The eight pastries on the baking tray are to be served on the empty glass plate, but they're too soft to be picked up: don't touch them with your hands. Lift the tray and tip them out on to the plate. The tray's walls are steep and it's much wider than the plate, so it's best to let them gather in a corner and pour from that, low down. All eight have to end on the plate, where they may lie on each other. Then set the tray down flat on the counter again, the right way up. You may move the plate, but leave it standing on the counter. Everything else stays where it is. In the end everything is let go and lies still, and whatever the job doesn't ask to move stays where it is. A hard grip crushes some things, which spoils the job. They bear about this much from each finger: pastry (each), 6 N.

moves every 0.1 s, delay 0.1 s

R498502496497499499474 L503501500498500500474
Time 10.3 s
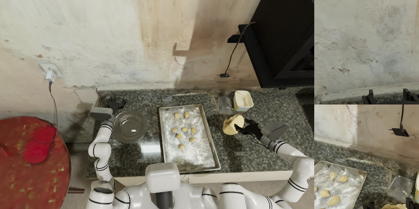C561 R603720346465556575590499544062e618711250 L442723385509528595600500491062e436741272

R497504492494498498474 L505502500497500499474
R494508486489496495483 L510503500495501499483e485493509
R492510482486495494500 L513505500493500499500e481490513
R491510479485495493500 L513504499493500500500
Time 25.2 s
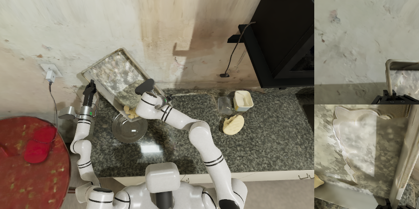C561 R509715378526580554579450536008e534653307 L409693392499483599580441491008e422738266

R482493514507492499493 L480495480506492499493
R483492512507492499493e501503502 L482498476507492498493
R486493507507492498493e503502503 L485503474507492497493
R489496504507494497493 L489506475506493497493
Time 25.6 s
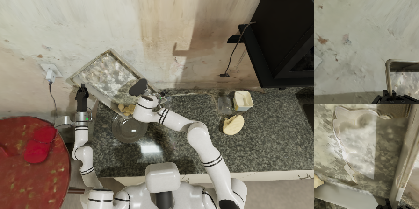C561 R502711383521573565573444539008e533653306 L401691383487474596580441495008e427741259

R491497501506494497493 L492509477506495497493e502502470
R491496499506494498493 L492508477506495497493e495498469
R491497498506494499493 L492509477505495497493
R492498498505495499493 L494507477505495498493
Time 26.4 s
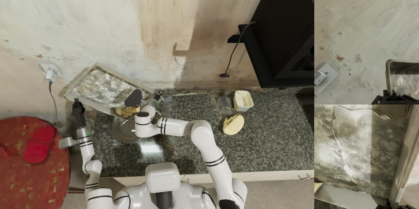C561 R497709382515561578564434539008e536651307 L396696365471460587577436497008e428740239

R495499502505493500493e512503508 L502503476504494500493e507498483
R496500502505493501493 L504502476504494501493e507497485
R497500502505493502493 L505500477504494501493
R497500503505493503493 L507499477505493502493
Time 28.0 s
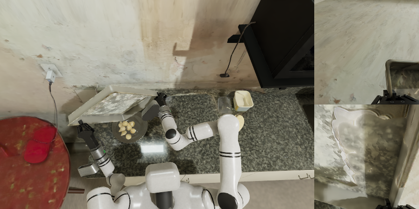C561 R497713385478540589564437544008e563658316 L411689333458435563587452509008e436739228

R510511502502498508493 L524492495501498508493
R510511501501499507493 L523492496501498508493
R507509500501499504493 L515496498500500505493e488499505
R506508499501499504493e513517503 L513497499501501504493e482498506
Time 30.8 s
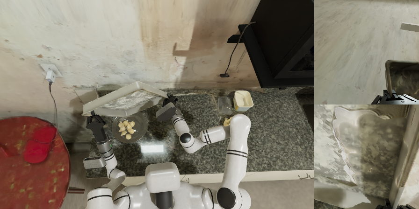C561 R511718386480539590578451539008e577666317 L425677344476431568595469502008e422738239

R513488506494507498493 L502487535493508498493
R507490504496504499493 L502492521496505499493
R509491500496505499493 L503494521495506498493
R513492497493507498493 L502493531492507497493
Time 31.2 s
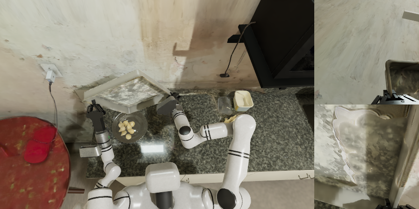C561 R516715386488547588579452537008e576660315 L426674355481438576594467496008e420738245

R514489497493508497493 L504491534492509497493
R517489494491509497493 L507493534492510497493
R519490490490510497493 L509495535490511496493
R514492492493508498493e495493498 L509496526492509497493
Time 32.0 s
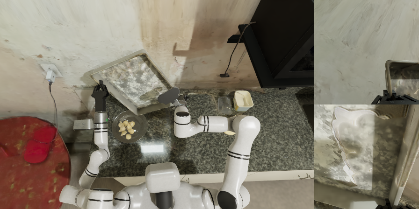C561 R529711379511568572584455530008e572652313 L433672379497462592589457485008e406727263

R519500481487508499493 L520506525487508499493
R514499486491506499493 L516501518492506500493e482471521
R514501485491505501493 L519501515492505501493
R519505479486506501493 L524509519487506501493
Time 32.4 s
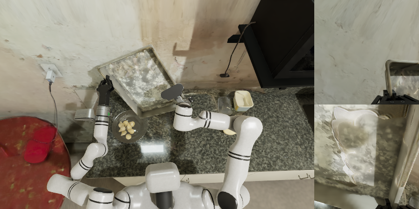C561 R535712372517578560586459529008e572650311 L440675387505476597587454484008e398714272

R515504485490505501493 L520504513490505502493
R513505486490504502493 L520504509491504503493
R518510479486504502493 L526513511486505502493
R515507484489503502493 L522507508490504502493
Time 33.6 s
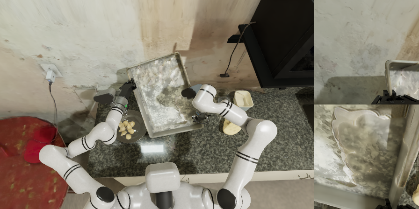C561 R554723348515598513594481530008e585653309 L466695394519526594590457494008e401683295

R513512478488502503493 L522520499489503502493
R512512478488503504493 L522520498489503502493
R513513475487503504493 L523523496488503503493
R512512477488503503493 L522522496489503502493
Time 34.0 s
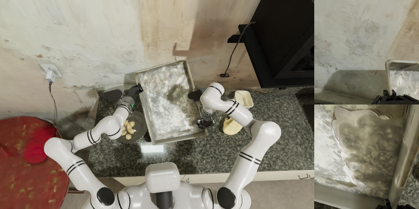C561 R560729338511599495595491529009e590656309 L475705392521544587592460497008e407679301

R512512478489502503493 L521522496489503502493
R512514476488502504493 L522526494488502503493
R512513477488502504493 L521525494489502502493
R511512478488503504493 L520524493489502502493
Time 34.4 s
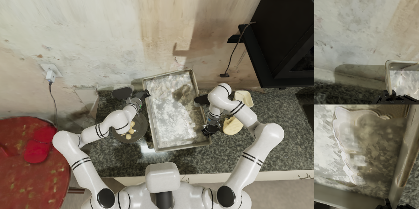C561 R564734330507598481596499527009e594660308 L482714389521556580593464500008e414677306

R511513476487503504493 L520527491488502503493
R511513477488502504493 L520526491488502503493
R511512477488502504493e508507497 L520526491488502503493
R511512477487502504493e506507498 L520528490488502503493
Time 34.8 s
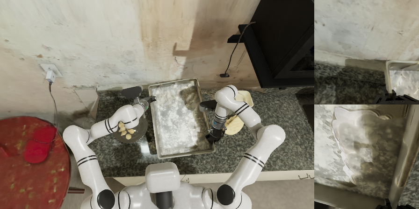C561 R569740320499593463597510524009e598665307 L490727385520571567596471503008e424677311

R511511478488502504493 L519527490489502502493
R509512479488502504493 L517528489488501503493
R509514480487502504493 L516531489487501503493
R509514481487502504493 L516531489488501503493
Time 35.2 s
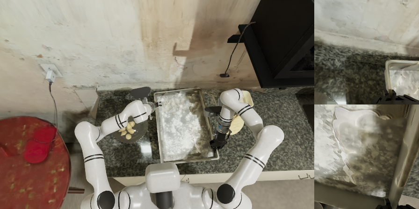C561 R574745312493585448596519519009e600670307 L496738380517582554597477505008e433678315

R508517482489502503493 L515532489490501502493
R508520483491501503493 L514533489491501502493
R507521484492501503493e500513501 L512533489492501502493
R504513490495501502493e499505501 L508521494495500501493
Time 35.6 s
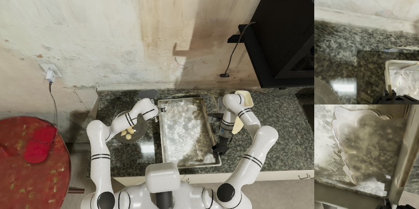C561 R577753305488577438596526514009e600677308 L501751376514589543598482506008e441682316

R500512496497501501493 L504518498
R498516499 L500519501498500500493
R497517498498500501493 L500521499
R498512499 L500515500
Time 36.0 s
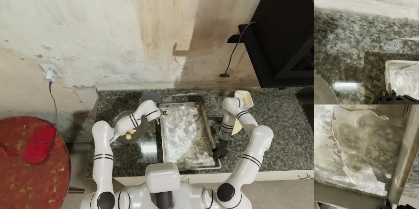C561 R578759304487576436595527513009e599680309 L502758375513590541598483506008e444686316

R498509500 L500512500498499500493
R498508501499500501493 L500511501
R498508500 L500510501
R497507500 L500508501
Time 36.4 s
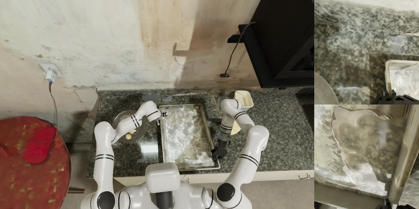C561 R577763305487575435595527513009e598684310 L502763375512591540598484507008e445688316

R497505500 L500507501
R497505500 L499507500
R498506500e495500503 L499508500
R498505500e494499503 L499507500
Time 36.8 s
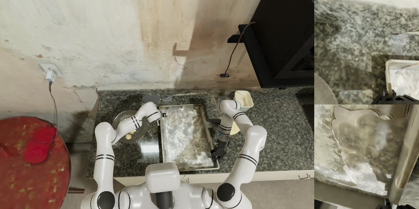C561 R577765305487575435595527512009e597685310 L502765375512591540598484507008e445689316

R497501501 L499505501
R497501501 L498503501
R497501501 L498502501
R497501501 L498502500
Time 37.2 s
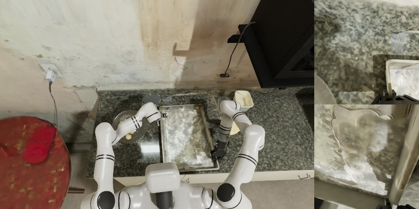C561 R577765304487574434595527512008e596684311 L502766376513591540598483507008e445690316

R497501501 L498502500
R497501501 L498502500
R497501501 L498501500
R497501501
R497501501
R497501501500499501529 L499501500500500500529
R497501501500499501529 L499501500500500500529
R498500501500500501523 L499500500500500500522
R499500501500501501505 L501499500500500499506
hold
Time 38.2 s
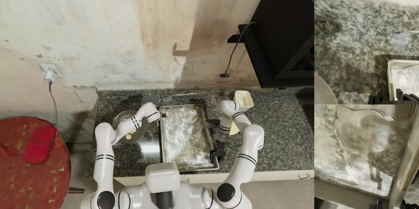C561 R577766305487574434595528513036e596685311 L501766376512591540598484507035e445690316

hold
hold
R501487503 L501486498
R501475507 L499473496
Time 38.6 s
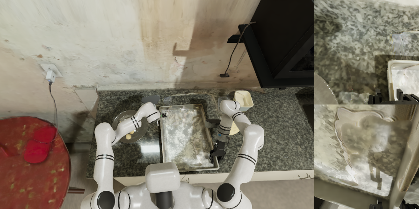C561 R577764305486574434595529512036e595683311 L502765375513591539598483507036e444688316

R501462512 L498458496
R502455513 L497451495
R501459510 L498455498
R500466505 L498464500
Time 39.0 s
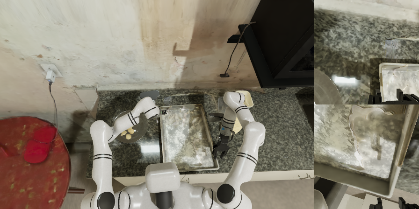C561 R578748308486574434595529512036e594678312 L501748373513591539598482507036e443682316

R500481502 L499481500
R500494502 L499493501
hold
hold
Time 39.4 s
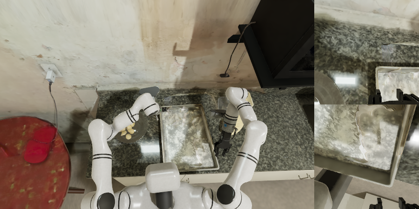C561 R578744309486574434595529512036e593674312 L501743373513591540598483507036e444678316

hold
hold
hold
hold
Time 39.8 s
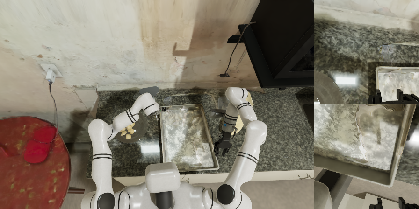C561 R578744309486574434595529512036e593674312 L501743373513591540598483507036e444678316

hold
hold
hold
hold
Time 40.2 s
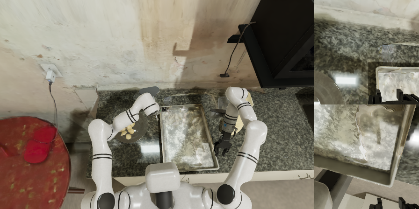C561 R578744309486574434595529512036e593674312 L501743373513591540598483507036e444678316

hold
hold
hold
hold
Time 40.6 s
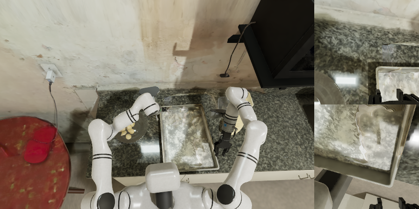C561 R578744309486574434595529512036e593674312 L501743373513591540598483507036e444678316

done
